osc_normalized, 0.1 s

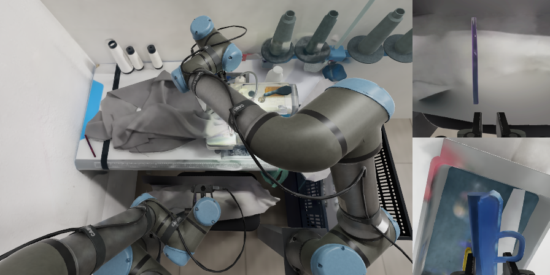R 701 -17 231, 6 -23 -97, 97 25 0, 29. L 132 84 119, 0 14 -99, 3 -99 -14, 17. Camera 146 7 1041, 32 6 -95, 1 -100 -6

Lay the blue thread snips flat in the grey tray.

[0.000, 0.001, -0.024, 0.000, 0.000, 0.000, 1.00, 0.000, 0.000, 0.000, 0.000, 0.000, 0.000, 0.61]
